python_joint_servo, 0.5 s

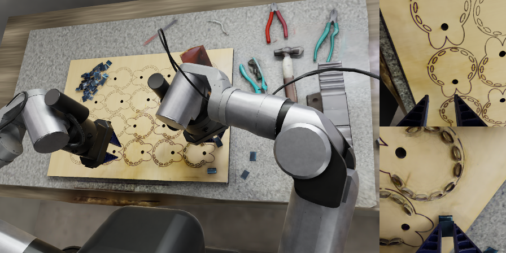R joints 62 -179 -90 -88 -115 80 -50, 357 -26 43, 0 1 -100, 51 -86 -1, 15. L joints 66 128 94 -118 117 87 -43, 301 241 108, 0 1 -100, 99 -17 0, 30. Camera 143 -203 870, 28 29 -92, 8 -96 -27
right.servo_j([1.085, -3.131, -1.571, -1.531, -2.002, 1.401, -0.875])
right.gripper.move(0.015)
left.servo_j([1.145, 2.236, 1.637, -2.060, 2.044, 1.520, -0.747])
left.gripper.move(0.030)

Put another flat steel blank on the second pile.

right.servo_j([1.062, -3.068, -1.577, -1.580, -2.029, 1.419, -0.808])
right.gripper.move(0.029)
